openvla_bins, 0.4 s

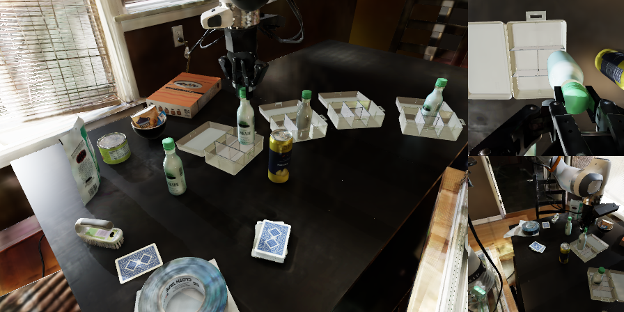R 27 -162 755, 7 80 60, 79 32 -52, 28. Camera 546, -3 -80 -60

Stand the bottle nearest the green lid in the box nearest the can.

128 128 127 128 129 128 0
